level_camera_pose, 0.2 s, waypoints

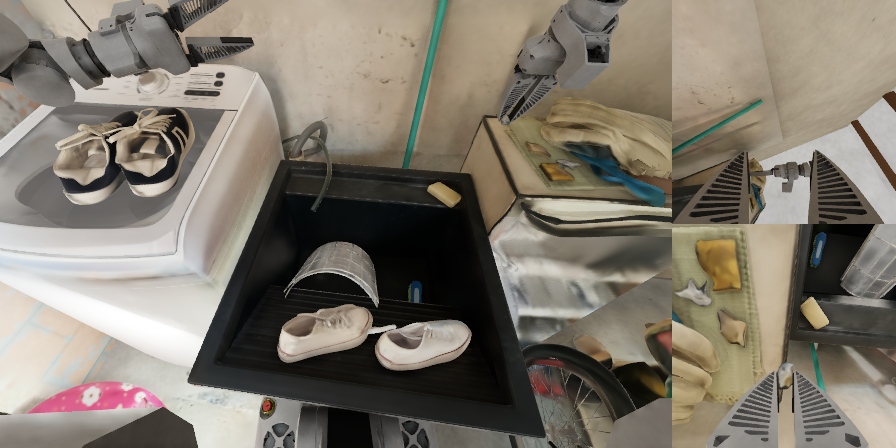R 389 320 586, -1 95 30, -100 -2 3, 19. L -179 143 605, 92 -12 37, 1 -94 -35, 80. Base. Head 0 51. Camera 546, 0 77 64, 100 1 0
R597580396499595530400498503019 L455536401592488537501406465080 B500500500 E500500

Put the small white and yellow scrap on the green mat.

R604581399500596526400499503016 L455536401592487537501406465082 E500499
